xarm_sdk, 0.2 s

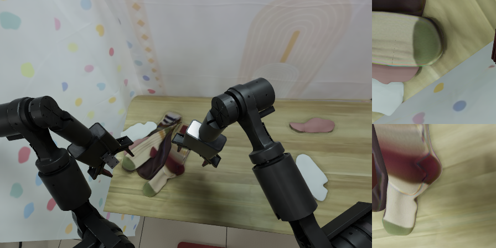R 462 105 108, 4 26 -97, -37 -89 -25, 84. L 411 332 127, 1 0 -100, -79 61 -1, 83. Camera 246 18 807, 42 15 -89, 12 -99 -11
right.set_servo_cartesian([462.4, 105.1, 107.9, -165.2, 3.2, -21.9])
right.set_gripper_position(836)
left.set_servo_cartesian([410.7, 331.5, 127.3, -179.5, 0.2, -127.6])
left.set_gripper_position(823)

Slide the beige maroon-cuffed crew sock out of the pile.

right.set_servo_cartesian([460.5, 106.9, 107.8, -165.3, 3.2, -22.0])
right.set_gripper_position(822)
left.set_servo_cartesian([410.8, 331.5, 127.2, -179.5, 0.3, -127.6])
left.set_gripper_position(846)
